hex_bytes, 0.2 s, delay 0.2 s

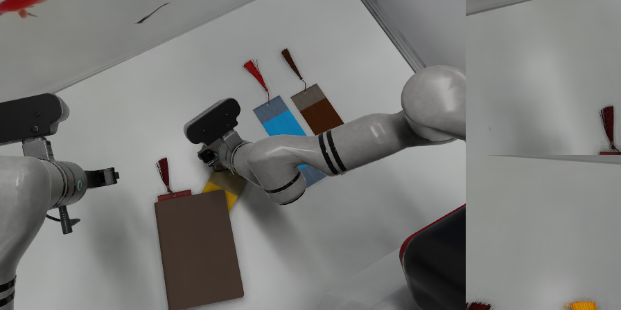R -47 791 259, -34 84 42, 78 1 62, 6. L -222 620 136, -5 97 24, 98 0 22, 20. Camera 806, 0 96 28, 100 0 0

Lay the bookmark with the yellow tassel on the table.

82A90C7F37697F28ECFFF800800800800800800AEE
